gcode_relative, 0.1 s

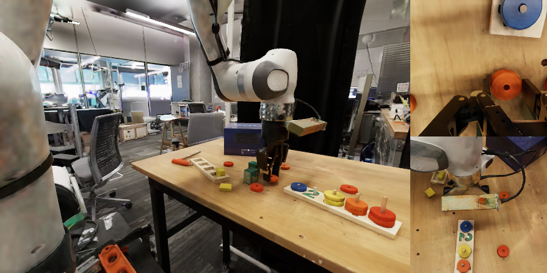R 547 -24 21, -1 0 -100, -100 1 1, 37. Camera 64 -299 254, 62 75 -21, 77 -64 -2

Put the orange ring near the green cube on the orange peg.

G91 G1 X0.1 Y-12.6 Z15.7 A0.0 B-0.1 C-0.4 S0.5
